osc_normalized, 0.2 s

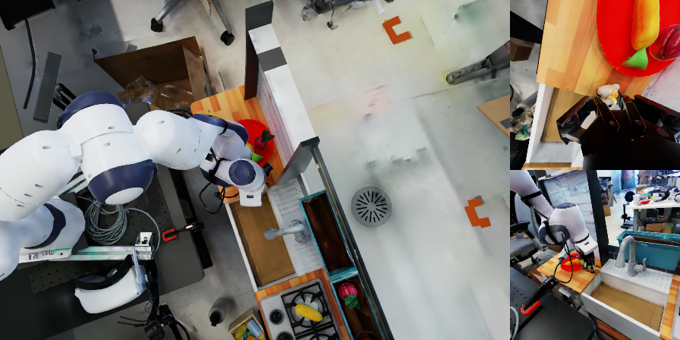R 597 -31 123, 17 0 -99, 89 43 15, 38. Camera 534 -187 1388, 5 16 -99, 95 -31 0

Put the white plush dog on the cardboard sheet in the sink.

[-0.002, 0.000, 0.061, 0.000, 0.000, 0.000, 1.00]
